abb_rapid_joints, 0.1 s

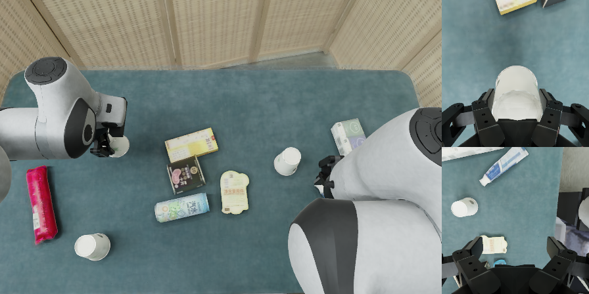R joints 1 -40 1 -153 0 112 45, 329 -240 314, -1 -1 -100, -100 -2 1, 85. L joints 0 15 1 -130 -1 145 46, 542 251 110, 1 -1 -100, -100 0 -1, 60. Camera 235 -37 870, 35 -2 -93, 0 -100 2
T_ROB_R: MoveAbsJ [1.0,-40.2,1.1,-152.9,0.4,111.8,45.1], vmax, fine, tool0;
T_ROB_R: g_MoveTo 84.9;
T_ROB_L: MoveAbsJ [0.0,15.3,0.6,-129.7,-1.4,145.5,46.3], vmax, fine, tool0;
T_ROB_L: g_MoveTo 60.0;

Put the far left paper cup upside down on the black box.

T_ROB_L: MoveAbsJ [-0.7,11.5,1.0,-132.0,-0.4,143.2,44.1], vmax, fine, tool0;
T_ROB_L: g_MoveTo 59.9;
